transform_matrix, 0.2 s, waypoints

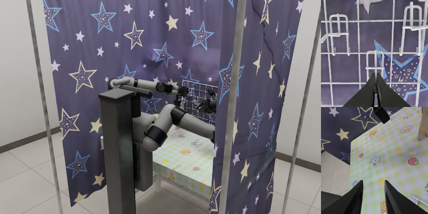R 480 -134 266, -2 91 -41, 83 -22 -52, 28. L 654 47 301, 94 -11 -31, 11 99 0, 2. Base. Camera -954 -837 857, 77 53 -34, 57 -82 0
right matrix: 0.563 0.826 -0.023 0.480 0.353 -0.216 0.910 -0.134 0.747 -0.521 -0.413 0.266; gripper: 0.028
left matrix: -0.311 0.114 0.943 0.654 0.039 0.993 -0.108 0.047 -0.949 0.003 -0.314 0.301; gripper: 0.002
base: 0.000 0.000 0.000

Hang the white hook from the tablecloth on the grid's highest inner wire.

right gripper: 0.030
left matrix: -0.306 0.112 0.945 0.654 0.035 0.994 -0.106 0.049 -0.951 0.000 -0.308 0.298; gripper: 0.000
